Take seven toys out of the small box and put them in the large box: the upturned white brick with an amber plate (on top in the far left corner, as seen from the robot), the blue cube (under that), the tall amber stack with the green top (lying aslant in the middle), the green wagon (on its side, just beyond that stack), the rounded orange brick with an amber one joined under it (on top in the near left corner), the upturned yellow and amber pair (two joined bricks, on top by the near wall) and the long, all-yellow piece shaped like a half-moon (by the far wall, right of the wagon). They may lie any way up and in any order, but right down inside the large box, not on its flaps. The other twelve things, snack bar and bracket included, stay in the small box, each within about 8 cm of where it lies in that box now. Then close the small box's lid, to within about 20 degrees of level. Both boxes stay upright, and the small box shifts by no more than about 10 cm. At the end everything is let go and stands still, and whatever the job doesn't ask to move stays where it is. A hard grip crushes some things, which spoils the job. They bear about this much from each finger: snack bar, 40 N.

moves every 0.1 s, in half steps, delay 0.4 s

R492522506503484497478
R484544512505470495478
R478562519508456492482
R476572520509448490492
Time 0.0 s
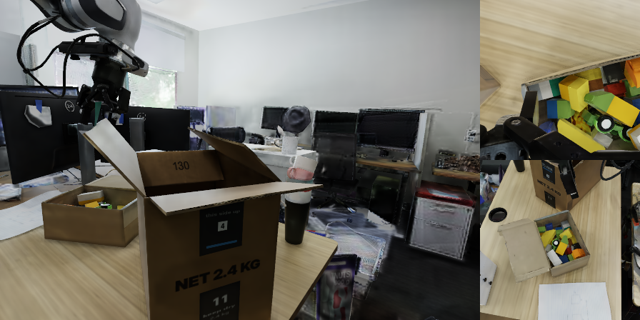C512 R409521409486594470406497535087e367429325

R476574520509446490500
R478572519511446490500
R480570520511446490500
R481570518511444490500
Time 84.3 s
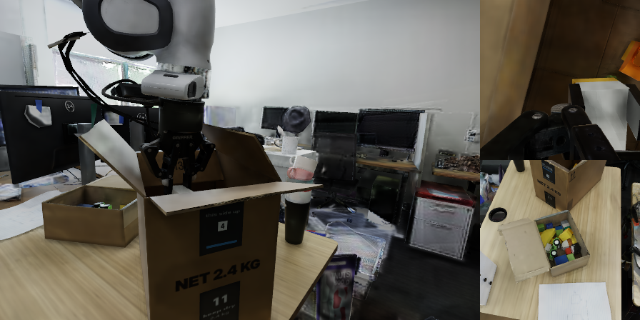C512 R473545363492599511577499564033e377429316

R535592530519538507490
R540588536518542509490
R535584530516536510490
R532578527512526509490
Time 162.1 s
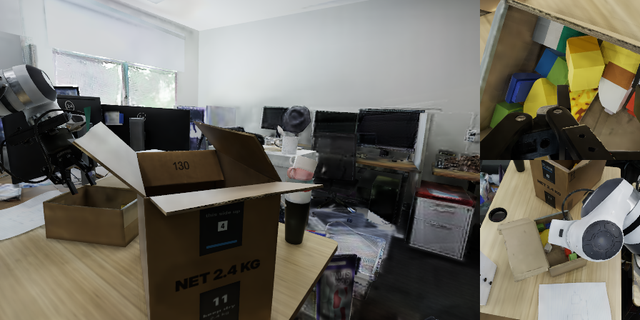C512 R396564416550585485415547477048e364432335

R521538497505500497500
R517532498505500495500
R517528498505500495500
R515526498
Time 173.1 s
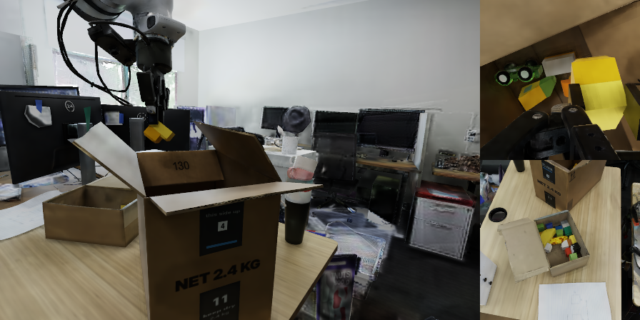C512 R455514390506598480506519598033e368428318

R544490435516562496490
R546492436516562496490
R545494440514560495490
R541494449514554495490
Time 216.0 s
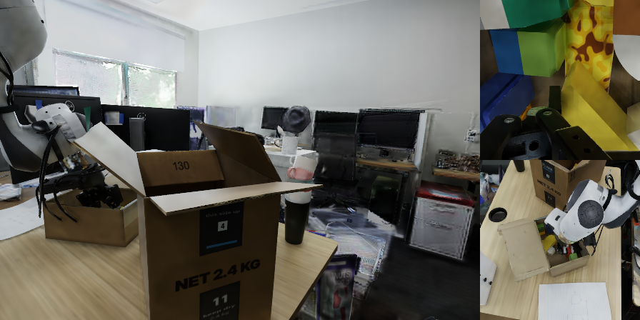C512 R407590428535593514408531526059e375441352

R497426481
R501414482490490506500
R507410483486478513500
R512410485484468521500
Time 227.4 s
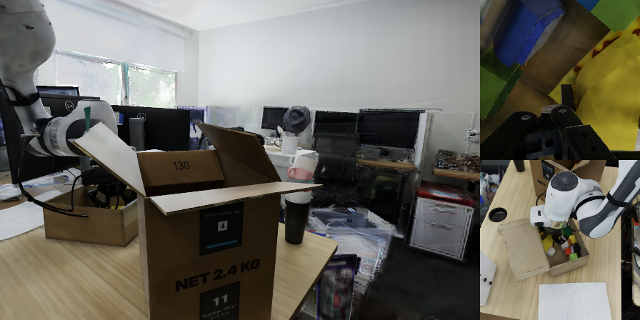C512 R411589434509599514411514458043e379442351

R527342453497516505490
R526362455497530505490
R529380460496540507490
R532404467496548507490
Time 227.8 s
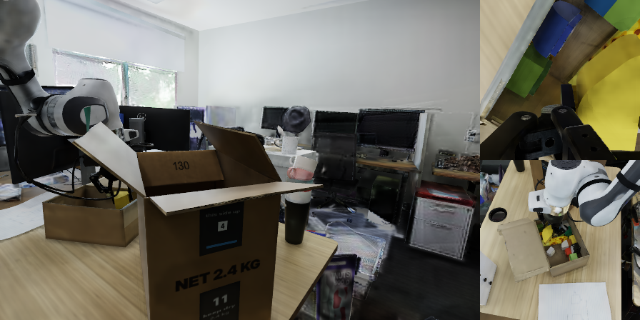C512 R415573431510598514410515459043e375435341

R534420474497554510490
R536432481497556510490
R538438483499556510490
R539442486500556508490
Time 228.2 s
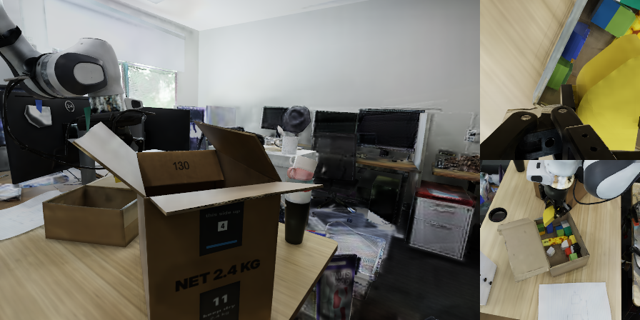C512 R420554426512599512406515470043e368430327

R539444486500556508490
R538446483500556508490
R538448483500556508490
R538452481500556508490
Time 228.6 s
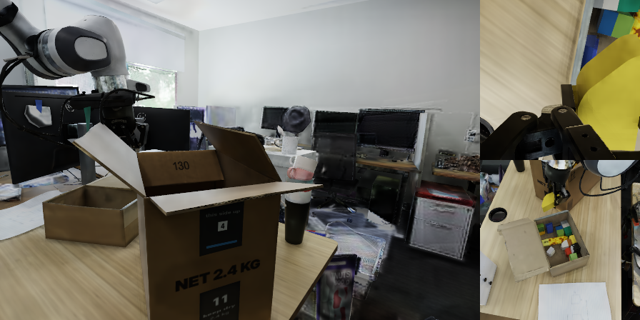C512 R425542420512599508401512501043e365428320

R538454481500556508490
R539456479499556510490
R539458479499554510490
R539460479500554508490
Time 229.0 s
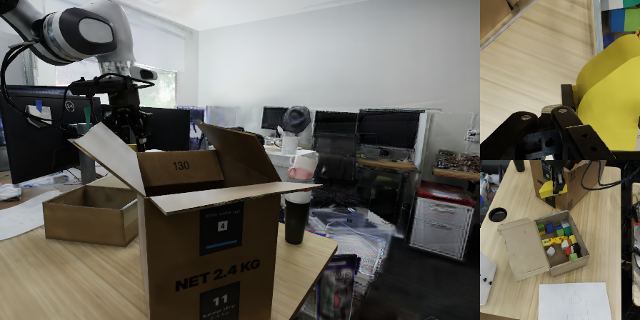C512 R431534416512599505405510529043e364428318

R537462479502556509490
R535466476502556509490
R536466474502556509490
R537470471501556511490
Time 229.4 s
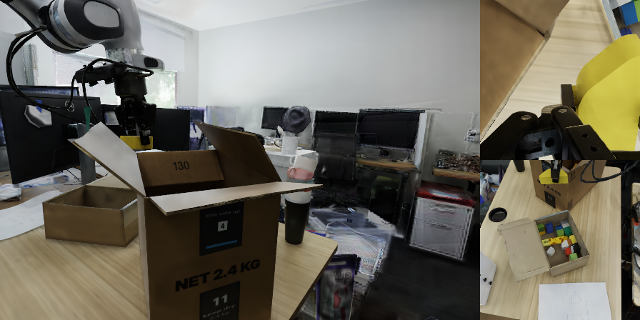C512 R437528412511599502417508555043e364428316

R537470471501556511490
R535474468501556511490
R535474468502554509490
R534478466504554509490
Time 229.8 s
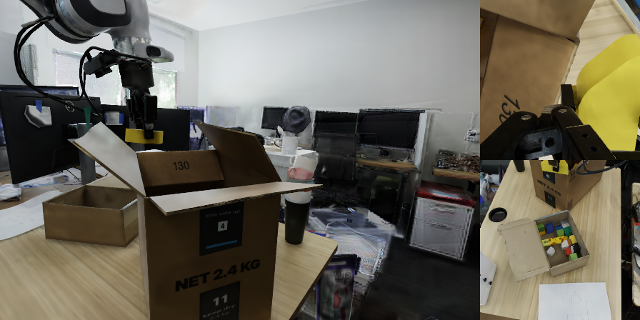C512 R443524407510599500435507576043e364428315

R535478464504556509490
R533480461504556509490
R533480461504556509490
R533480461504556509490
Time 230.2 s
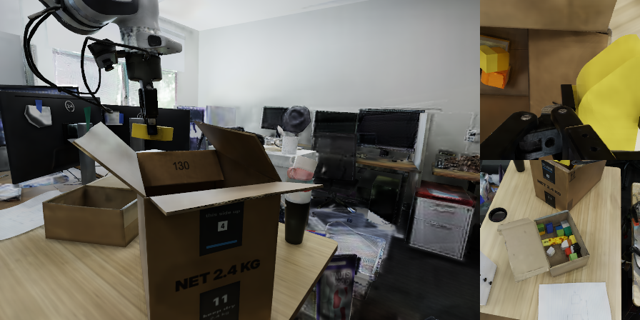C512 R449520400509600498459505591043e364428314

R533482461504554509490
R534482459504554509490
R534484457504556509490
R534484457504556509490
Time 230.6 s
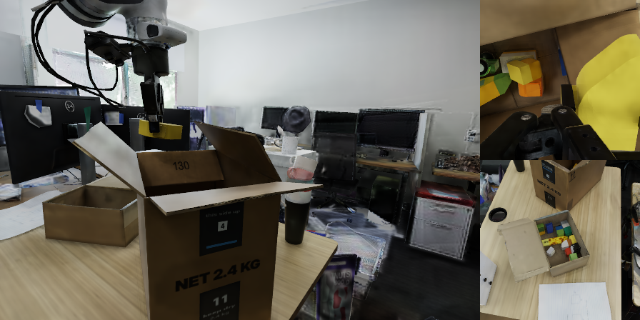C512 R454518392507600497487504599043e364428313

R534486457504556509490
R534486457506554510490
R536486458506554510490
R536486458506556510490
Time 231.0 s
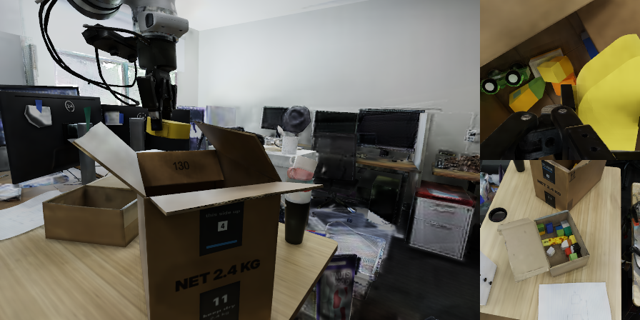C512 R460516384505600496515503599043e364427312

R536486458504556509490
R535488462504552509490
R531490469504546509490
R529494477504538509490
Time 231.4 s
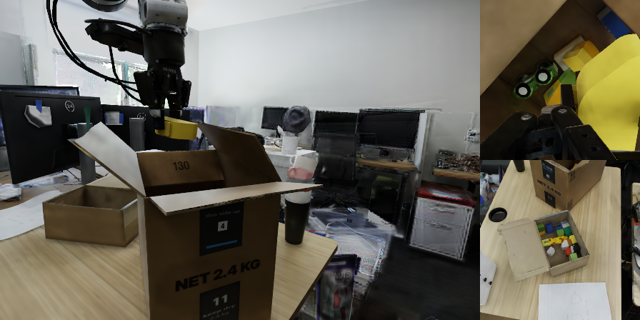C512 R465514375503600497542502591043e364427311

R521496491504526507490
R519498497504522507490
R518500501504518507490
R518500501504518509490
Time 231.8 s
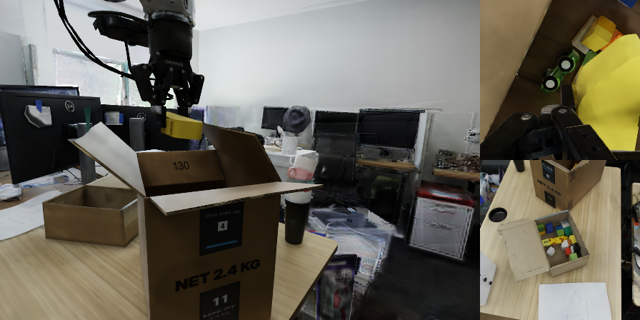C512 R470512366502600497564501576043e364427311

R519500499504516509490
R519500499504516509490
R521500499504516509490
R518500501504514507490
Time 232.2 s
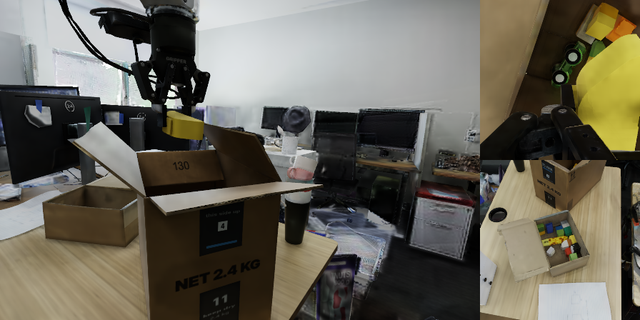C512 R472512363502600497573501568043e365427311

R517500507504510507490
R513500512502506507490
R510500515502502507490
R510502517502500507490
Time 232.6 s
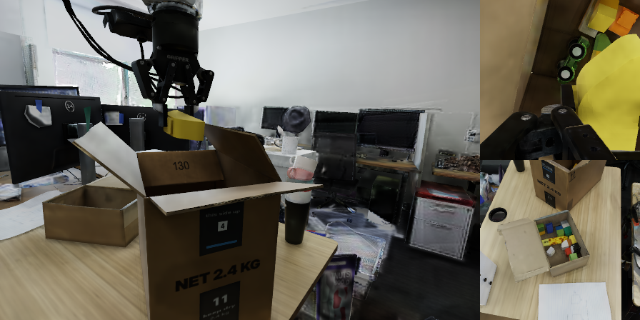C512 R473512361501600498578501562043e365427310

R510502515502500509490
R510502515502500509490
R510502515502500507490
R510502511
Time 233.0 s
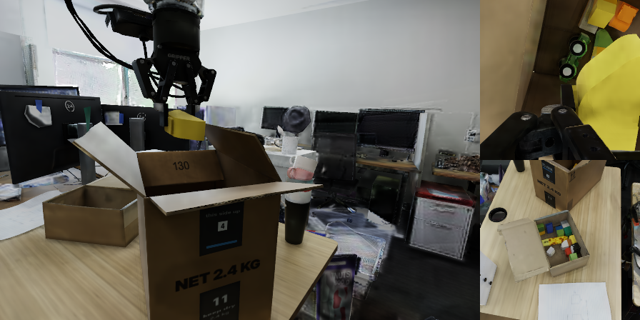C512 R474511360501600498580500560043e365428311

R505502505
hold
hold
R496496499
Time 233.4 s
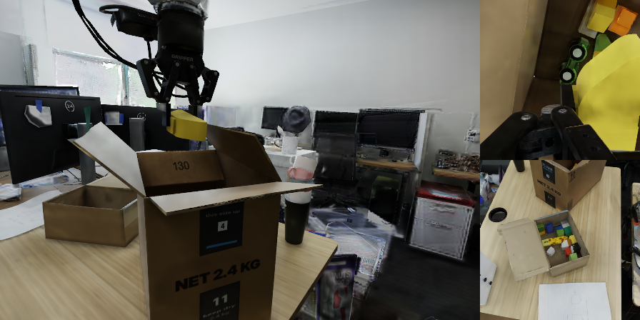C512 R475512361498600499581502559043e367428312

R496498499
R496498499
R495498497
R495498497
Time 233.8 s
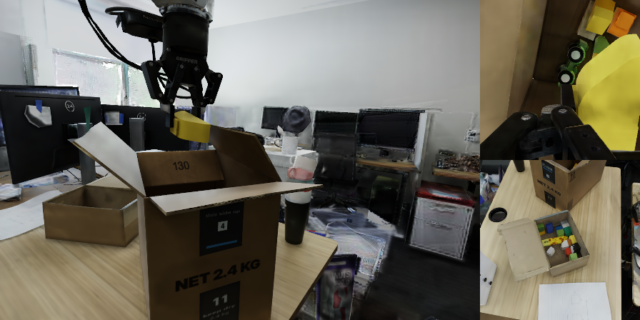C512 R476512362497600499581503559043e369428313

R495498497
R495500497
R494500498
R496502499
R496504499
R496504499
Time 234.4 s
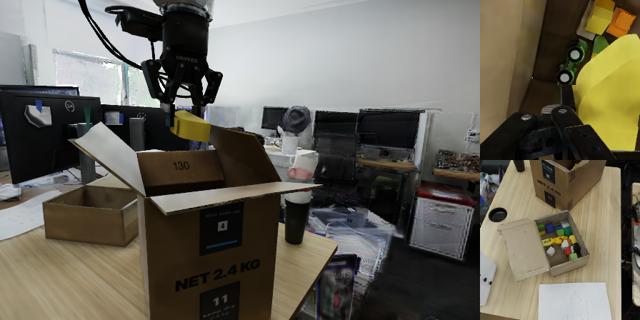C512 R476512362497600499580503560043e369428313

hold
hold
hold
hold
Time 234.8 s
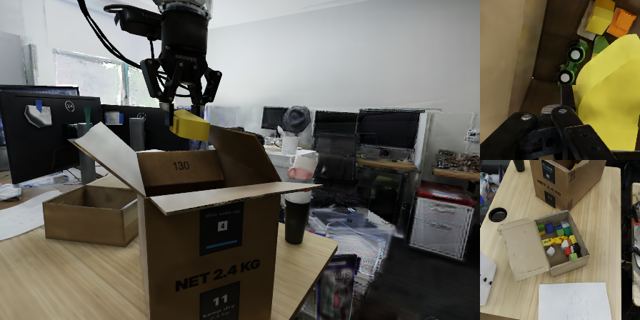C512 R475511362497600499580503560043e369428313

hold
R499528498502494501490
R495556497503490503490
R493580494505486503490
R498592493506484502490
R503598495508486502490
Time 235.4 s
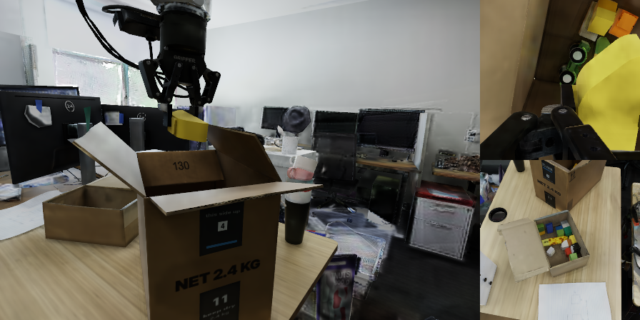C512 R475512361497600499580503560043e368428312

R509600496508486500490
R518600503511490499490
R525600507511492497490
R534598513513498497490
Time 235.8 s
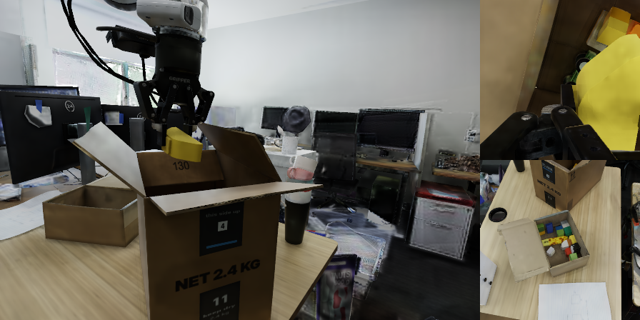C512 R472522361495600500576504565043e369428313

R539596517514502495490
R542594520516510496490
R542596522515514498490
R536596520516522500490
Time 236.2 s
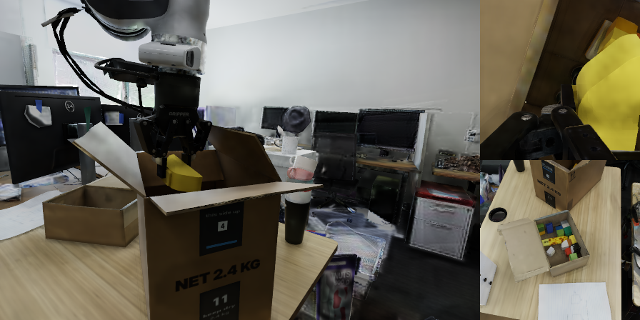C512 R472535361494600505572501569043e372428314

R534598521516526502490
R530598520515534506490
R530596520514538510490
R527570514509530506490
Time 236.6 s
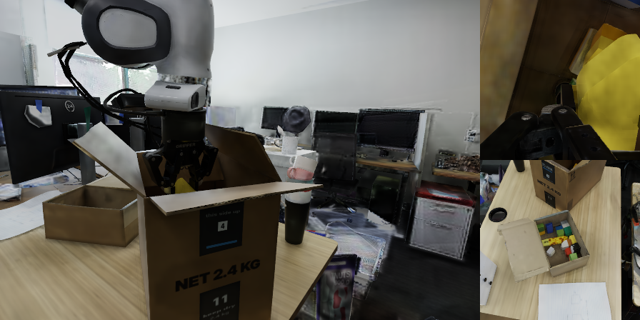C512 R475548364495599513576495565043e378430318

R531562515509530506490
R537554518509528506490
R538548521509530506490
R535548516505522505490
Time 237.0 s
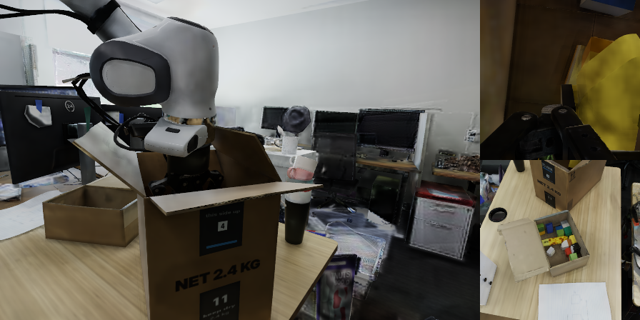C512 R477561368494597523585493552043e386432322

R528546512501514504490
R525542509499510502490
R521536508499506502490
R521532508
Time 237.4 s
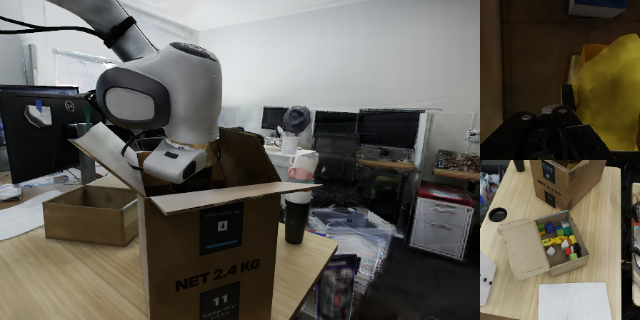C512 R478568369493595529592495540043e391435325

R519530507499504502490
R519530505
R519528505
R519524505
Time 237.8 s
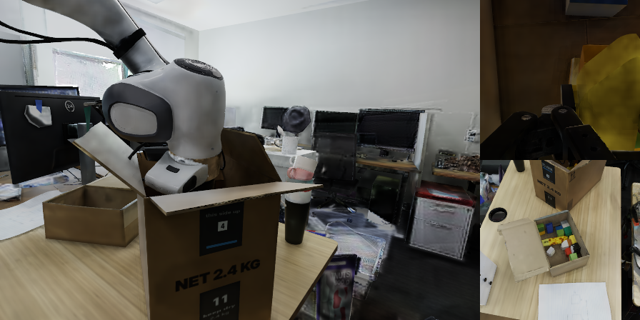C512 R478573370492595530593497536043e394437327

R521520506
R522514504
R522512504
R522512504
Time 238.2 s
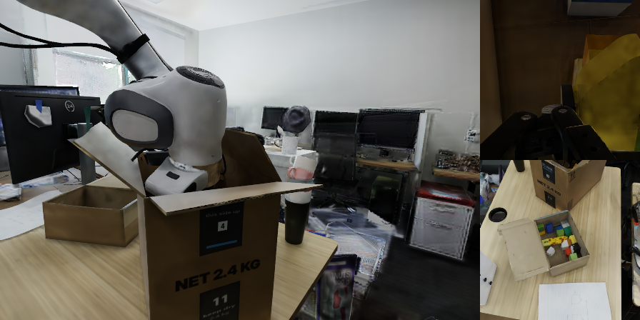C512 R478575370490595530594498535043e396438328

R522512504
R519512505
R514510504
R508506502
